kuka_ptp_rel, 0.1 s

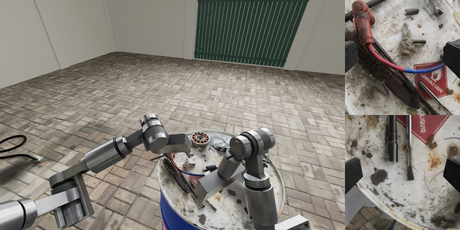R joints 138 -100 -103 -100 8 138 -7, 409 -148 79, 16 9 -98, 51 -86 0, 94. L joints -136 -105 152 -81 -23 87 -61, 592 -34 104, 35 -32 -88, -20 -94 26, 94. Torso joints 286. Base. Camera 55 -2 688, 83 -1 -55, -1 -100 0

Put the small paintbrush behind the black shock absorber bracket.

R: GRIP(93.0)
SET_base({forward 5.0, left 0.1, turn_left 0.26})
